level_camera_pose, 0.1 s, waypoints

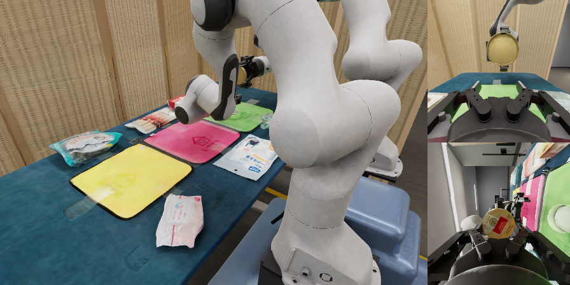R 113 330 1136, -59 0 -81, 0 100 0, 74. L 76 408 1112, 57 6 82, 82 1 -57, 85. Camera 520, 0 50 86, 100 0 0
R528583534441500419500600500074 L519602528557506582582501443085

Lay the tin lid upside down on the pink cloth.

R528583534442500419500600500034 L521598525559500581581500441085
